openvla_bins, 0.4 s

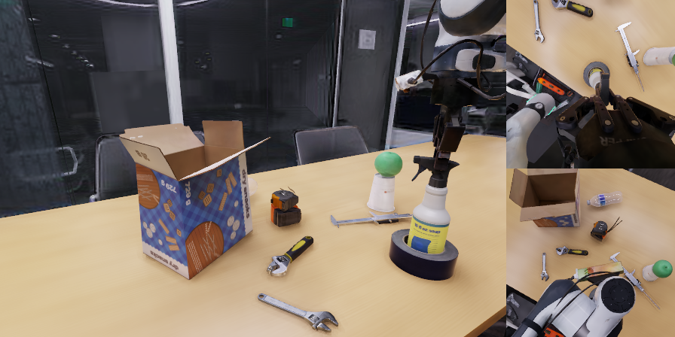R 381 -13 548, 1 95 30, 42 -28 86, 25. Camera 400, -2 -95 -30

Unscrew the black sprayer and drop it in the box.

128 133 128 126 127 129 0
